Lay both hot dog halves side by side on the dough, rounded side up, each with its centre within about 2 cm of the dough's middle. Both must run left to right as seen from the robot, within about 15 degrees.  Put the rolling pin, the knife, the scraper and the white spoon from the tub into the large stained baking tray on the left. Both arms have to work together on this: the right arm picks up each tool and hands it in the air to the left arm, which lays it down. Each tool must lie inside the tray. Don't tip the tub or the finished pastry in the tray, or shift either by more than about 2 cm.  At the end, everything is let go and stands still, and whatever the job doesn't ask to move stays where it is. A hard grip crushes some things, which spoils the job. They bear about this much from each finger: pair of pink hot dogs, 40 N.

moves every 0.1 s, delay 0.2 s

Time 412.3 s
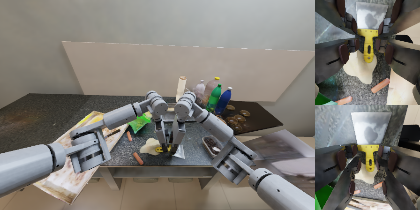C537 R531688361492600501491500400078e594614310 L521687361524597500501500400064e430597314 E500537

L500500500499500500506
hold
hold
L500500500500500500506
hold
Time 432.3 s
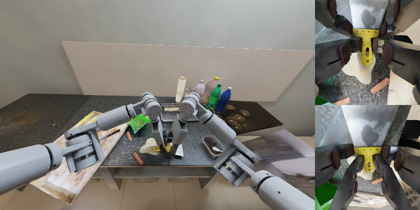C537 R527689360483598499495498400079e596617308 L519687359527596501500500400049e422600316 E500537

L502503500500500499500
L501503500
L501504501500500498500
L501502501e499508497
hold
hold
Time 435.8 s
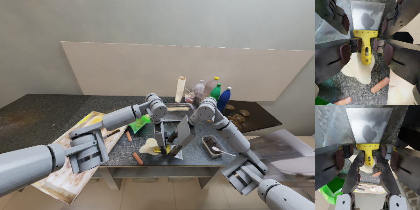C537 R528686359466594502489498401101e607626301 L518690358521598499496500400049e428599314 E500537

Re496504497 L499507500500500500507e503509495
L500505499
L499502499
hold
hold
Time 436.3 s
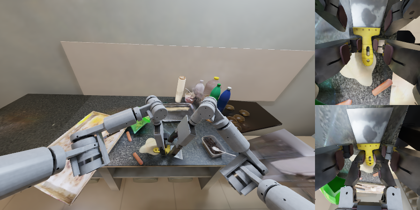C537 R529686359466594502488498401101e607626301 L518693358521598500496501400050e429601313 E500537

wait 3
L500500500500500500477
L500500500500500500478
hold
L500500500500500500512
hold
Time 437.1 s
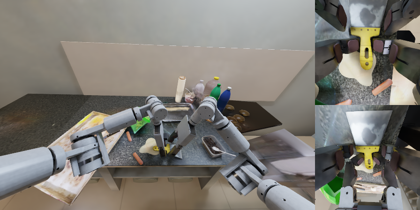C537 R529686359466594502488498401101e606626301 L518693358521598500496500400026e429601313 E500537

L500500500500500500505
hold
hold
hold
hold
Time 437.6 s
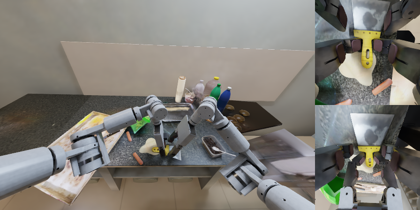C537 R529686359466594502488498401101e606626301 L518693358521598500496500400025e429601313 E500537

L500500499
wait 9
L499498500500500502500
L497497500
R496500499501500501500 L495495500501500503500
R493499498501500502500 L494494500501500504500
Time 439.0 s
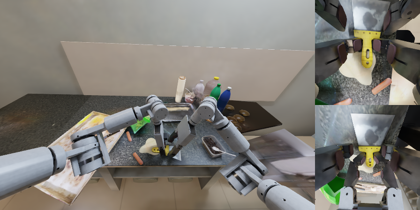C537 R529686359466594502488498401101e606627301 L517692358519598499496500400025e430598314 E500537

R491498498500500502500 L493494501500500505500
R490498499500500503500 L492494502500500505500
R490499499 L491494503501500505500
R491501498500501502500 L493495502501500504500
R491502498 L492496502501500504500
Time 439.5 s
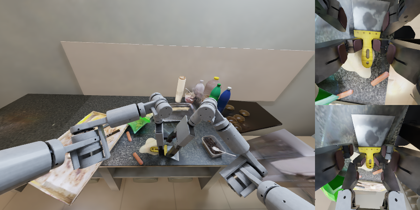C537 R525685358463593503489499401101e606628300 L513690357511599499496500400026e432590316 E500537

R492503498500500502500 L492496502501500504500
R492502499 L493497502501499503500
R493502499501501502500 L495498500500499503500
R496501499e497505495 L497499501
R499502500e498500496
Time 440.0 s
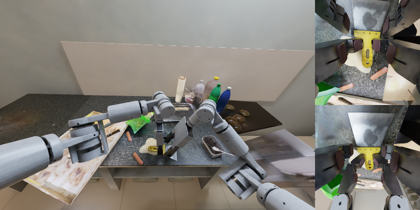C537 R520686358460591504488499401101e605630298 L510688358506600501497501400026e433584317 E500537

Re499494498
Re499494498
Re498495498
Re499495498
R498501500499499499500 L500498500500500500500
R496504500 L500496500
R495504500 L500497500
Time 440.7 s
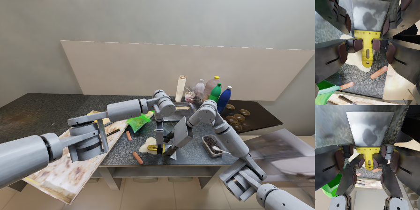C537 R519679360460591504486499401101e602624299 L509680360506600501495501400026e431577321 E500537

R496505499500500499500
R497505500
R497505500
R498505500
R498504500
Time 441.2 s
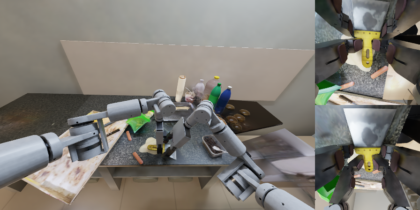C537 R517682360461592504486499401101e601624299 L509679361506600501495501400026e431576321 E500537

R499502500
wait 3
R500500500
R499501499
hold
hold
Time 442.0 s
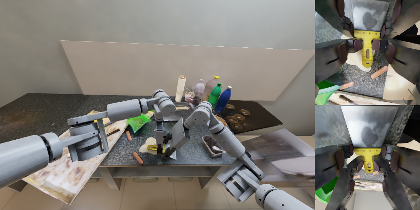C537 R516683360461592504486499401101e600624299 L509679361506600501495501400026e431576321 E500537

hold
hold
R500500500500500500476
R500499500500500500476
hold
R500500500500500500508
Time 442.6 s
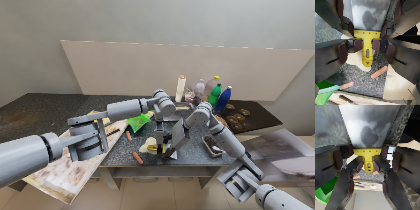C537 R516683360461592504487499401079e600624299 L509679361506600501495501400026e431576321 E500537

R501500500499500500507
R500499500500500500506
R500499500500500500507
R500499500500500500507
R500499501500500500506
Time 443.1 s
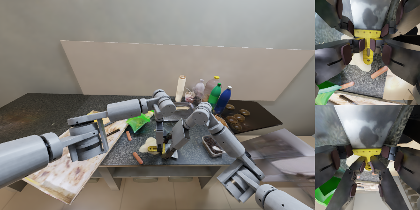C537 R516684360461592504487499401080e600624299 L509679361506600501495501400026e431576321 E500537

R500500500500500500506 L500500500500500500505
R500499500500500500507
R500499500500500500507
R500499501500500500507
R500500500500500500507
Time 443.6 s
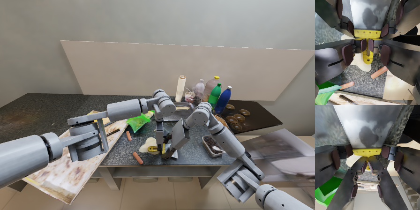C537 R516684360461592504487498401079e600624299 L509679361506600501495501400027e431576321 E500537

R500500500500500500506
R500499500500500500506
R500499500500500500506
R500500500500500500506
R500500500500500500506
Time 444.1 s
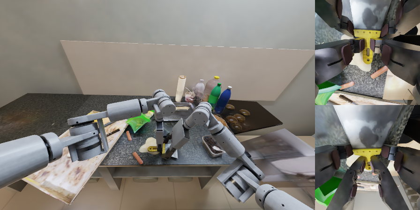C537 R516684360461592504487498401079e600624299 L509679361506600501495501400019e431576321 E500537

R500499500500500500506
R500499500500500500506
R500499500500500500506
R500499500500500500507
R500499500500500500507
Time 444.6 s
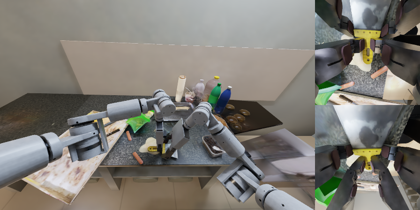C537 R516684360461592504487498401079e600624299 L509679361506600501495501400026e431576321 E500537

R500500500500500500506
R500500500500500500506
R500499500500500500507
R500499500500500500507
R500500500500500500506
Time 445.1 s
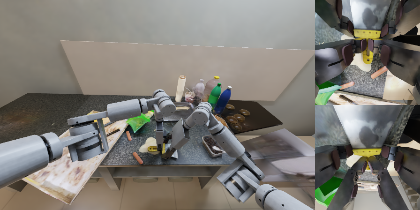C537 R516684360461592504487498401079e600624299 L509679361506600501495501400027e431576321 E500537

R500500500500500500506
R500499500500500500507
R500499500500500500507
R500499500500500500506
R500500500500500500506
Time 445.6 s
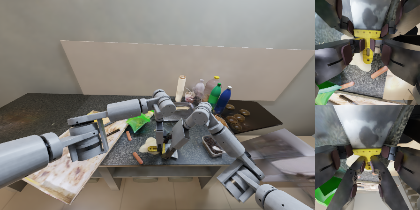C537 R516684360461592504487498401079e600624299 L509679361506600501495501400020e431576321 E500537

R500500500500500500506
R500499500500500500506
R500499500500500500507 L500499500500500500505
R500499500500500500507
R500499500500500500507
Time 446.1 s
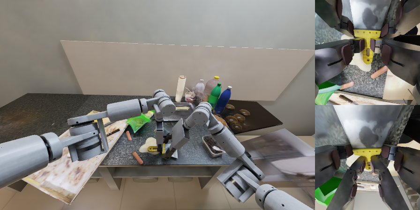C537 R516684360461592504487498401079e600624299 L509679361506600501495501400027e431576321 E500537

R500500500500500500507
R500500500500500500506
R500499500500500500506
R500499500500500500507
R500500500500500500507
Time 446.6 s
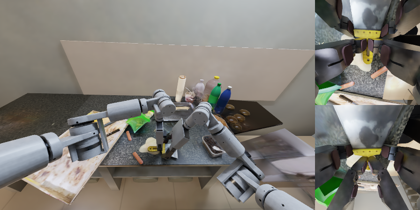C537 R516684360461592504487498401079e600624299 L509679361506600501495501400027e431576321 E500537

R500500500500500500506
R500501500500500500506
R500500500500500500506
R500500500500500500505
R500499500500500500505
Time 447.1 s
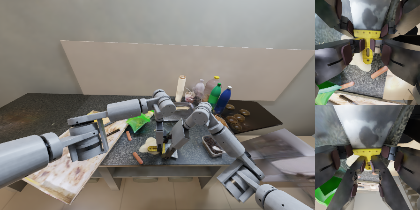C537 R516684360461592504487498401079e600624299 L509679361506600501495501400021e431576321 E500537

R500499499500500500507
R500500500500500500507
R500500500500500500506
R500499500500500500506
R500499500500500500507
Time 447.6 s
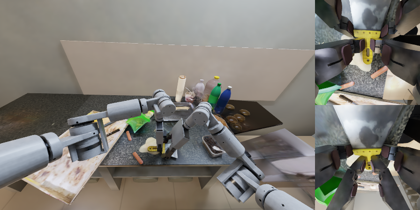C537 R516684360461592504487498401079e600624299 L509679361506600501495501400028e431576321 E500537

R500499500500500500506
R500500500500500500506
R500500500500500500507
R500499500500500500506
R500499500500500500505
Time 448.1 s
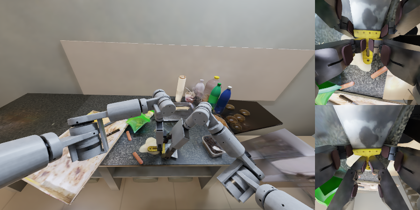C537 R516684360461592504487498401079e600624299 L509679361506600501495501400024e431576321 E500537

R500499500500500500506
R500499500500500500507
R500500500500500500507
R500500500500500500507
R500499500500500500506
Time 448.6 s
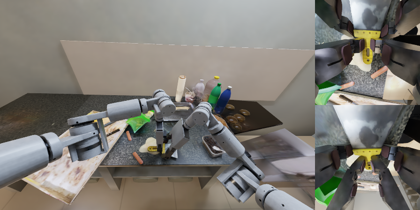C537 R516684360461592504487498401079e600624299 L509679361506600501495501400021e431576321 E500537

R500499500500500500505
R500500500500500500506
R500500500500500500507
R500499500500500500507
R500499500500500500507
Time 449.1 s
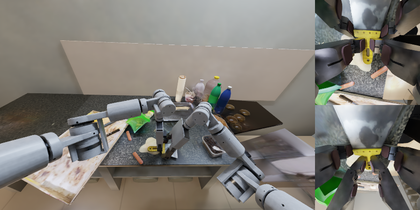C537 R516684360461592504487498401079e600624299 L509679361506600501495501400028e431576321 E500537

R500499500500500500507
R500500500500500500506
R500500500500500500506
R500499500500500500506
R500499500500500500506
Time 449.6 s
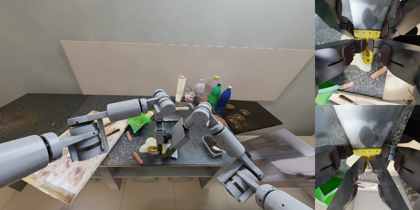C537 R516684360461592504487498401079e600624299 L509679361506600501495501400025e431576321 E500537

R500499500500500500507
R500500500500500500507
R500499500500500500507
R500499500500500500507
R500499500500500500506
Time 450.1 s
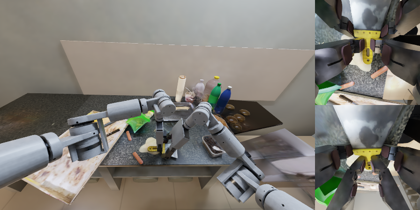C537 R516684360461592504487498401079e600624299 L509679361506600501495501400021e431576321 E500537

R500500500500500500505
R500500500500500500506
R500499500500500500506
R500499500500500500506
R500500500500500500507
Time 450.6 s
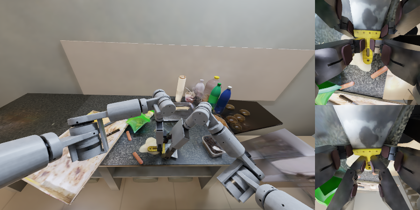C537 R516684360461592504487498401079e600624299 L509679361506600501495501400028e431576321 E500537

R500499500500500500507
R500499500500500500506
R500499500500500500506
R500500500500500500506
R500500500500500500506
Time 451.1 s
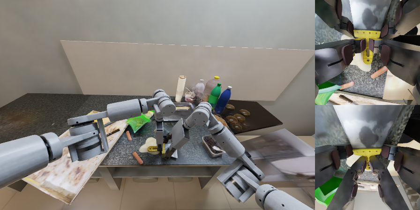C537 R516684360461592504487498401079e600624299 L509679361506600501495501400023e431576321 E500537

R500499500500500500506
R500499500500500500507
R500499500500500500507
R500499500500500500506
R500500500500500500506
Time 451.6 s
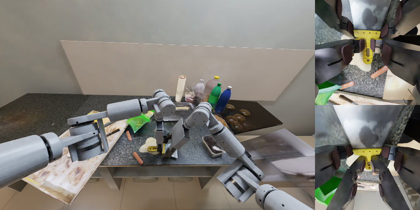C537 R516684360461592504487498401079e600624299 L509679361506600501495501400022e431576321 E500537

R500500500500500500507
R500499500500500500506
R500499500500500500505
R500500500500500500506 L500499500500500500505
R500499500500500500507
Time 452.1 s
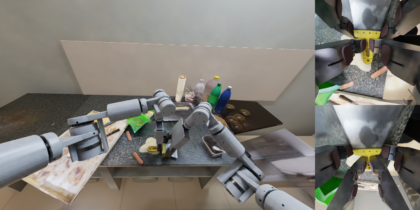C537 R516684360461592504487498401079e600624299 L509679361506600501495501400028e431576321 E500537

R500499500500500500507
R500500500500500500506 L500500500500500500505
R500499500500500500506
R500499500500500500507
R500499500500500500507
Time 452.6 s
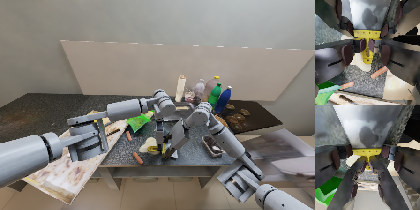C537 R516684360461592504487498401079e600624299 L509679361506600501495501400022e431576321 E500537

R500500500500500500506
R500500500500500500506
R500499500500500500507 L500499500500500500505
R500499500500500500507
R500499500500500500507
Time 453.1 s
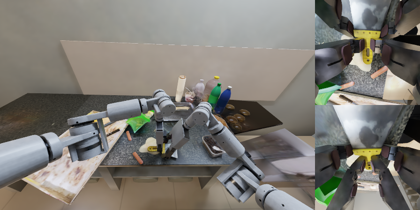C537 R516684360461592504487498401079e600624299 L509679361506600501495501400022e431576321 E500537

R500500500500500500506 L500499500500500500505
R500500500500500500505
R500499500500500500506
R500499500500500500507 L500500500500500500505
R500500500500500500507
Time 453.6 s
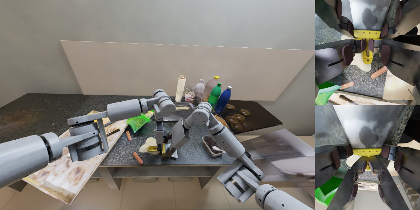C537 R516684360461592504487498401079e600624299 L509679361506600501495501400028e431576321 E500537

R500500500500500500507
R500499500500500500507 L500499500500500500505
R500499500500500500506
R500499500500500500506
R500500500500500500506 L501499500500500500505
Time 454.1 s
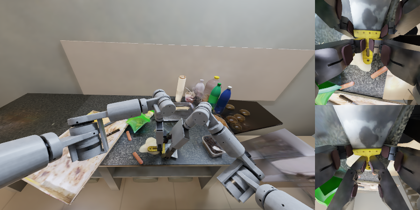C537 R516684360461592504487498401079e600624299 L509679361506600501495501400022e431576321 E500537

R500500500500500500506
R500499500500500500507
R500499500500500500507 L500499500500500500505
R500499500500500500506
R500499500500500500506
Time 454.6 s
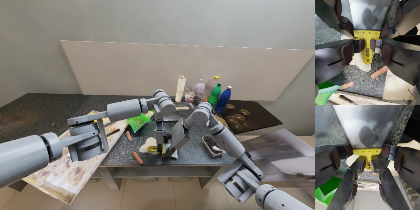C537 R516684360461592504487498401079e600624299 L509679361506600501495501400022e431576321 E500537

R500500500500500500507
R500500500500500500507
R500499500500500500506
R500499500500500500506
R500499500500500500507
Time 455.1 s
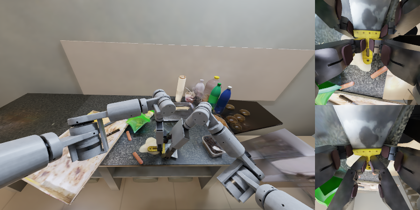C537 R516684360461592504487498401079e600624299 L509679361506600501495501400028e431576322 E500537

R500499500500500500506
R500500500500500499505 L497499500500500497530
R500500500500500498506 L494499500499500493523
R500499500500500495507 L491499501499500493508e469530503
R500499500500500492507 L492499500500500494500e477534498
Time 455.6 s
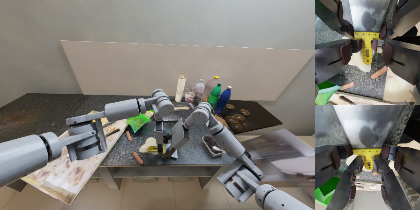C537 R516684360462592504487499401079e599623300 L508678360510599501494501400052e427579322 E500537

R499499500500499492507 L498500497499500496500
R499498501500500494507
R499498501500500497507 L500500500500501497500e498517495
R499497500500500500506e506495504 L500500500500501495500e491524494
R500497500500500505506e516503498 L501503497499500494506
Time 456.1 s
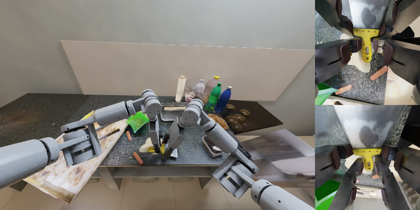C537 R516684360471596503487499401079e596620302 L507678361517598500494501400046e418589323 E500537

R503497501500500508507 L500503499499500494500
R503498500500501508507 L500504500499500497500
R502499500500501507506 L500505500500500499506
R501500500500500503506 L500505500e504508495
R501500500500500500506 L500504500e506508495
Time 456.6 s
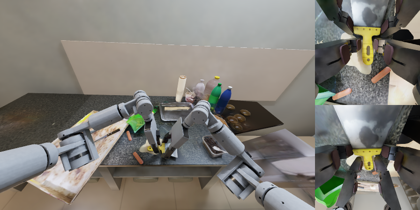C537 R516682360460592504487498401079e601622300 L506680360524597499495500400050e413597321 E500537

R500500500500500500506 L501502499
R500500500500500500506
R500500500500500500506
R500499500500500500506
R500499500500500500506
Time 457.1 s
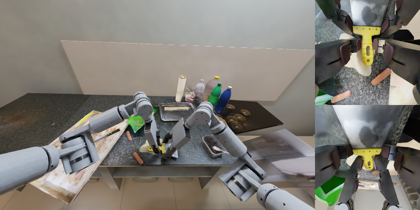C537 R516683360460591504487498401079e603624299 L506681360525597499494501400050e414599320 E500537

R500499500500500500507
R500500500500500500507 L501500499500500500477
R500500500500500500506 L501501499500500500477
R500499500500500500506 L503500500
R500499500500500500505 L503500500500500500510
R500500500500500500506 L504500500
R500500500500500500506 L504500500
R500499500500500500505 L502500500
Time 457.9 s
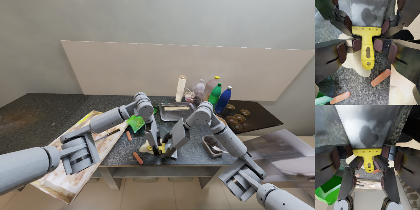C537 R515682360459591504487498401079e602624299 L507682360524597499495500400023e414599320 E500537

hold
R500499500500500500505 L500499500500500500507
R500500500500500500507
R500500500500500500506 L501499500500500500505
R500500500500500500505
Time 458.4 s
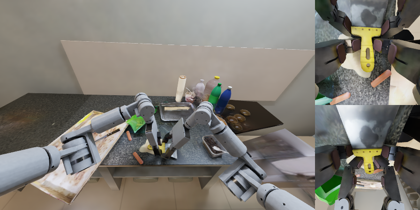C537 R515682360459591504487498401079e602624299 L507682360524597499494500400023e415599320 E500537

R500499500500500500505
R500499500500500500505
hold
L500500500500500500509
hold
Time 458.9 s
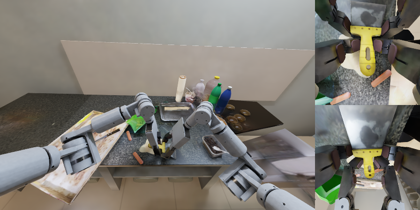C537 R516682360459591504487498401079e603624299 L507682360524597499494500400025e415599320 E500537

hold
hold
hold
hold
hold
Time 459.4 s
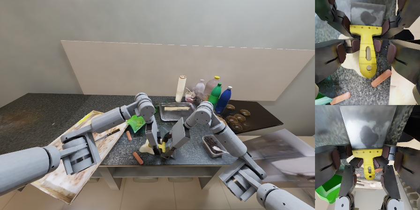C537 R516682360459591504487498401078e603624299 L507682360524597499494500400026e415599320 E500537

hold
hold
hold
hold
hold
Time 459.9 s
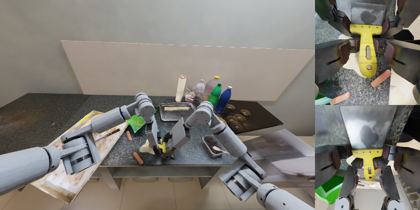C537 R516682360459591504487499401078e603624299 L507682360524597499494500400026e415599320 E500537

hold
hold
hold
hold
hold
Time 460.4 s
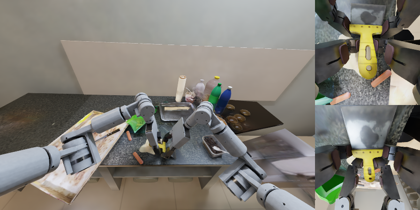C537 R515682360459591504487499401078e603624299 L507682360524597499494500400027e415599320 E500537

hold
hold
hold
hold
hold
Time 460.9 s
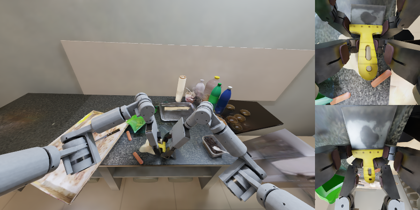C537 R515682361459591504487499401078e603624299 L507682360524597499494500400024e415599320 E500537

hold
hold
hold
hold
hold
